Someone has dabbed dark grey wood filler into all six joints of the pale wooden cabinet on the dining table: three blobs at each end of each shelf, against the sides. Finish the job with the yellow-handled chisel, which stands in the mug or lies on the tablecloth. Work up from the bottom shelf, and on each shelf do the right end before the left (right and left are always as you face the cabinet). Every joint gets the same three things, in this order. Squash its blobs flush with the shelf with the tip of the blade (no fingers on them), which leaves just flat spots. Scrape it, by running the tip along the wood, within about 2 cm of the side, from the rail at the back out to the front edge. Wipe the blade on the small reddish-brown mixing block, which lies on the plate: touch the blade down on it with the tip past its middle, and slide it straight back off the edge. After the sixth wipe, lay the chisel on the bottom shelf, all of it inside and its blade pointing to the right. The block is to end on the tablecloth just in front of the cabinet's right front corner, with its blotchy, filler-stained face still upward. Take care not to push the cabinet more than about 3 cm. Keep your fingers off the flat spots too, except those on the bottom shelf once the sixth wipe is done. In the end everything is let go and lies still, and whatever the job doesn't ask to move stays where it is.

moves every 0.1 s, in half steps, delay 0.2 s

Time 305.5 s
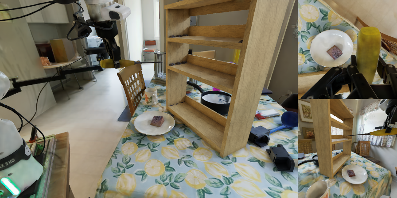C526 R464534406503596529456475586032e353456339

R587484562510514493490
R599492558509510495490
R596496551507508493490
R600494550507506493490
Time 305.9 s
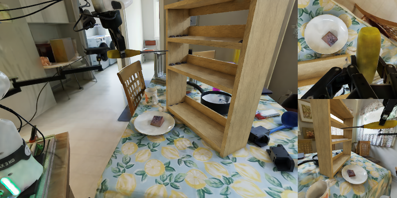C526 R470528415510594532460475588032e356455341

R604490551506506492490
R589490543505504493490
R574480536503504494490
R558468528502504496490
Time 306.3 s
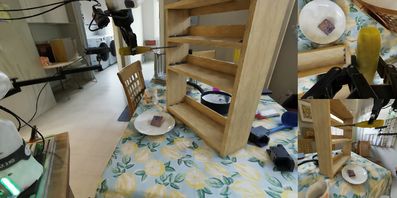C526 R483526421513593535461473588032e367453344

R543472520503508489490
R529482514505510485490
R519494509510512475490
R517498506514514465490
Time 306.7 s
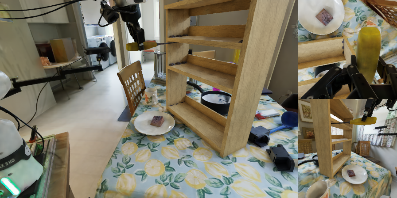C526 R489522424515592536460472587032e372453346

R508500503517516460490
R497500500520518457490
R493498495520516454490
R492496491519516453490
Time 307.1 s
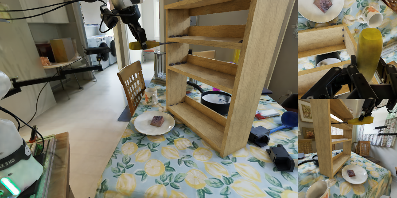C526 R493522426529587540461473588032e369453345

R492496488516514458490
R492496486514512462490
R494496484511508474490
R496494484506506483490
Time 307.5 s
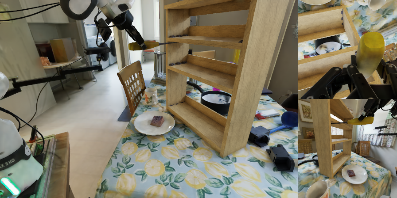C526 R493522427546577544462472588032e362454343

R491506490502504493490
R486516494499504499490
R476524498495502510490
R470526497492500518490
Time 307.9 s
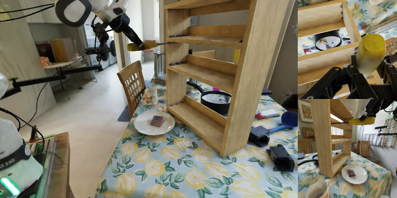C526 R492522427552572546461473588032e360454342

R478518493492502515490
R486502491489500518490
R489492494488498522490
R490486495486496526490
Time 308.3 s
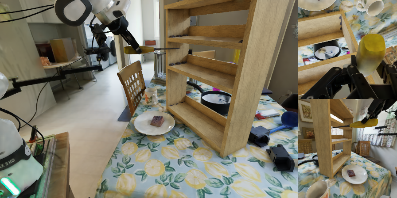C526 R487526428545577545461472588032e359455342

R496482498486496526490
R503484503485494528490
R508488509486494529490
R514494512487496528490
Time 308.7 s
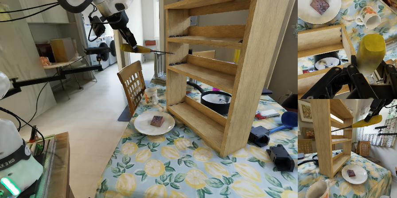C526 R483524427532586540460474588032e360454344

R521498514489498524490
R522502512494500517490
R522504509497502508490
R517506506
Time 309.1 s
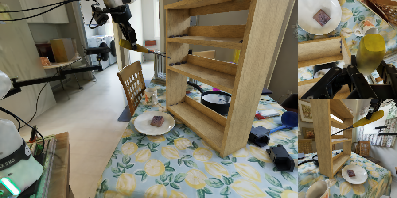C526 R482522428519592535460475588032e365453346

R514506503
R510504502
R510502502
R508502503
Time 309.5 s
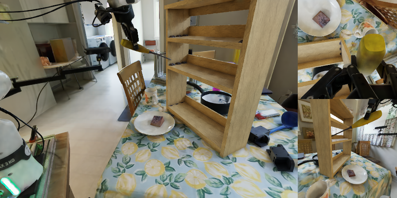C526 R483522429517592534460475588032e368453346

R507502502
R504502502
hold
hold
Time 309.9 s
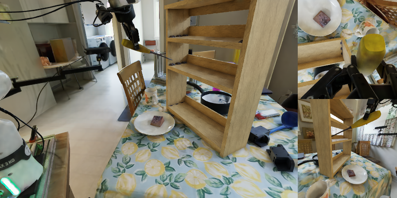C526 R484522429517593534462475589032e369453347

hold
hold
hold
hold
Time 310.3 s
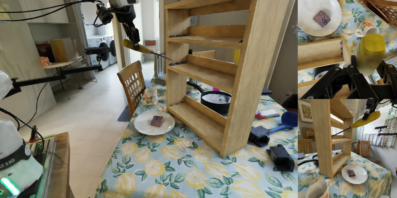C526 R485523429517593534462475589032e369453347

R501514507
R504530516
R505538514
R507542507
R506548500
R502552496
R499542496
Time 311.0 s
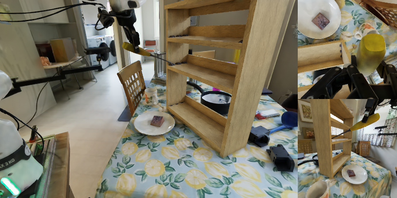C526 R484526430515593533462475589032e371453348

R497530497
R497518497
R497512497
R497510497
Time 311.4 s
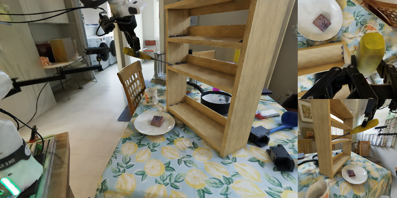C526 R484531430516593532462475589032e372453348

R494508497
R501484504
R509464510
R537468523
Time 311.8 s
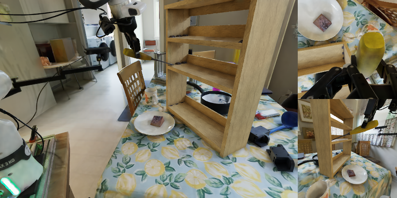C526 R485532430516593532463475589032e372453348

R562476532
R571494533
R556514525
R536528519
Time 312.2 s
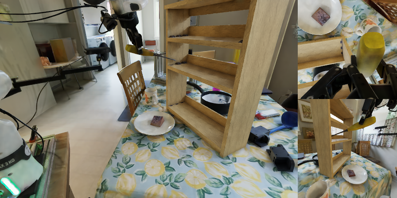C526 R488527432518592533461475589032e374453349

R514534512
R501534507
R496522504
R494514500
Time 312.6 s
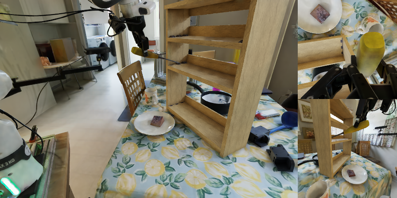C526 R493531434516593534462474589032e381453350

R494508500
R493504498
R493504498
R493504498
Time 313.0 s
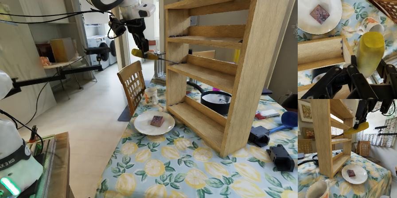C526 R493533434516593533462475589032e382453350

R500484503
R510466507
R537470520
R562476530
R572492534
R557512529
R536526521
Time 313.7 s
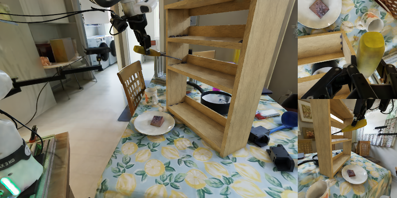C526 R496529435519592534461475589032e383453351

R516536512
R503538506
R498526504
R496518501
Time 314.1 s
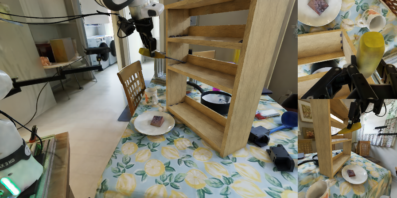C526 R502533438517593534462475589032e391454352

R497510500
R497506500
R496504498
R496504498
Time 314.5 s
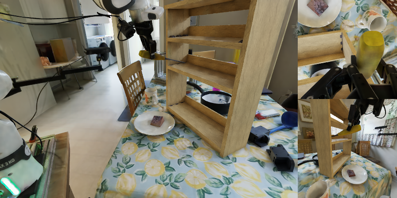C526 R501535438517593534462475589032e391454352

R518502508
R540502520
R539502519
R532502517
R519502512
